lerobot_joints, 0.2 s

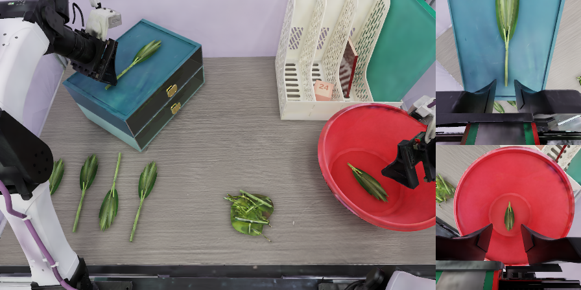R joints -35 78 61 -56 -41 -64, 271 -385 154, 55 42 -72, 59 -81 -2, 71. L joints 4 124 127 -64 19 30, 499 301 192, 46 -30 -83, -52 -85 2, 40. Camera -7 4 707, 50 2 -86, 1 -100 -2
{"right_j1.pos": -34.8, "right_j2.pos": 78.1, "right_j3.pos": 60.6, "right_j4.pos": -55.6, "right_j5.pos": -41.2, "right_j6.pos": -64.0, "right_grip.pos": 82, "left_j1.pos": 3.8, "left_j2.pos": 124.0, "left_j3.pos": 126.8, "left_j4.pos": -64.4, "left_j5.pos": 19.1, "left_j6.pos": 30.4, "left_grip.pos": 46}

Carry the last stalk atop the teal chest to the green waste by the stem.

{"right_j1.pos": -33.5, "right_j2.pos": 76.2, "right_j3.pos": 66.7, "right_j4.pos": -63.3, "right_j5.pos": -43.3, "right_j6.pos": -64.7, "right_grip.pos": 83, "left_j1.pos": 3.6, "left_j2.pos": 123.7, "left_j3.pos": 123.9, "left_j4.pos": -61.9, "left_j5.pos": 19.3, "left_j6.pos": 30.9, "left_grip.pos": 46}
